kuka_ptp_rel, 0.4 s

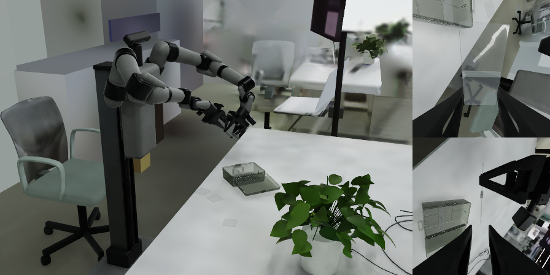R joints -71 45 -88 -134 -31 33 -34, 371 70 226, 49 47 -74, 38 64 66, 23. L joints -57 53 -58 -94 49 66 -70, 371 151 163, -37 -63 -69, -52 -47 71, 47. Camera 904 -1660 829, -32 88 -34, 94 34 0

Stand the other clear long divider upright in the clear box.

R: PTP_REL {A1 0.79, A2 -1.82, A3 -0.19, A4 2.33, A5 0.21, A6 -0.50, A7 0.98}
R: GRIP(24.4)
L: PTP_REL {A1 0.36, A2 0.31, A3 0.09, A4 -1.06, A5 1.71, A6 0.19, A7 0.22}
L: GRIP(39.6)
